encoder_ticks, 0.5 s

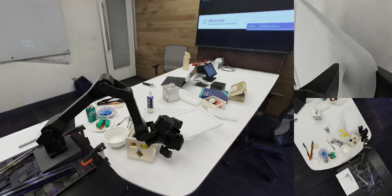R joints -38 143 68 44 -23 70, 470 -284 119, 86 -18 -48, -49 -1 -87, 24. Camera -58 -579 638, 64 63 -45, 69 -72 -2
1613,3676,2818,2553,1787,2849,24

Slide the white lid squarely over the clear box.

1613,3636,2806,2527,1788,2850,14
